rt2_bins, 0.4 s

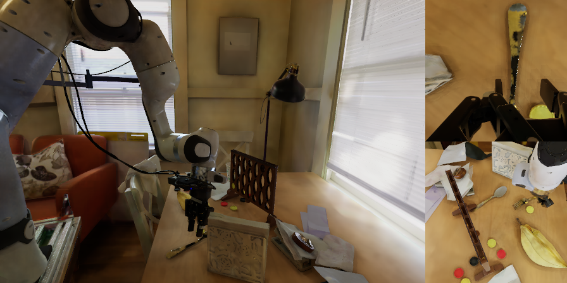R 456 75 41, -24 -25 -94, -28 94 -18, 48. Camera 264 -523 496, 38 90 -23, 92 -39 1

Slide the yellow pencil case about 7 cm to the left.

0 132 153 146 143 127 185 1
